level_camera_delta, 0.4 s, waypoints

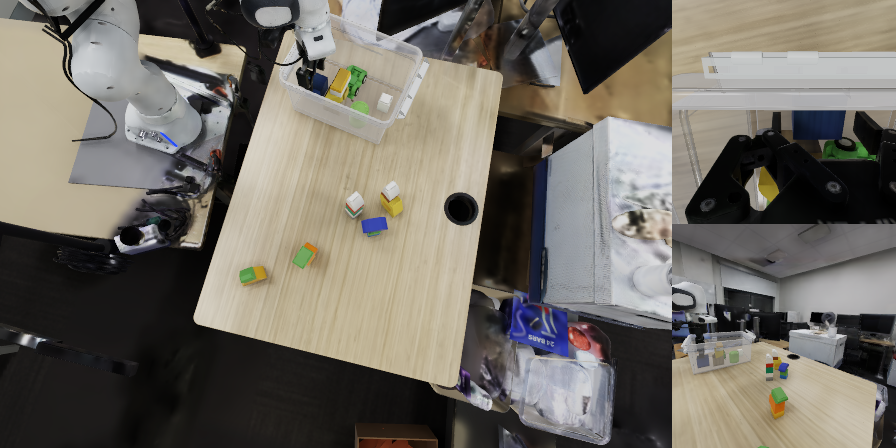R -58 808 596, -1 100 -2, 41 2 91, 70. Camera 876, 0 98 22, 100 0 0

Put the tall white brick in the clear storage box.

R494401472501495499499
